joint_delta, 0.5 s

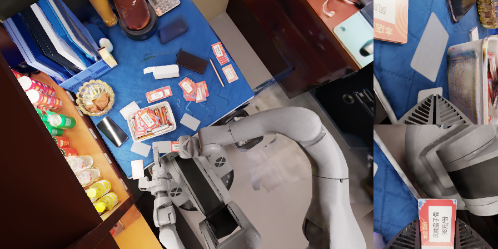R joints 9 -35 -120 -108 -77 44 20, 439 -29 19, 15 23 -96, -86 51 -1, 50. L joints 112 0 6 -121 -87 17 38, 495 80 17, 77 -29 -57, 52 -24 82, 0. Camera 432 -63 1080, 8 -6 -100, -56 -83 0

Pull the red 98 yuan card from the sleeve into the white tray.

R506482494481493499504498 L499500499499497500505503
